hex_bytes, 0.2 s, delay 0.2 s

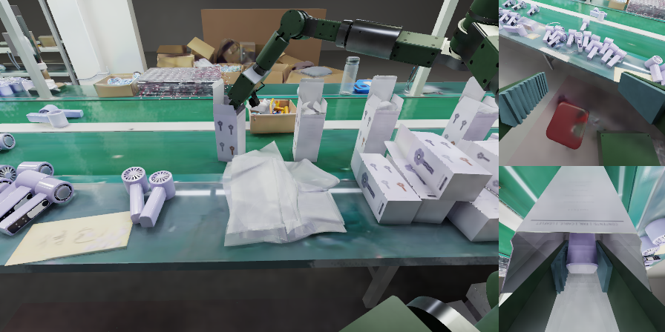R -60 265 675, -55 81 20, -33 1 -94, 27. L -575 136 39, -33 63 70, 89 -4 46, 86. Base. Head -27 34. Camera 420, 0 56 83, 100 0 0

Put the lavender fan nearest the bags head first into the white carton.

7F77F78078087F57FFFFF800800800800800800009800800800800800
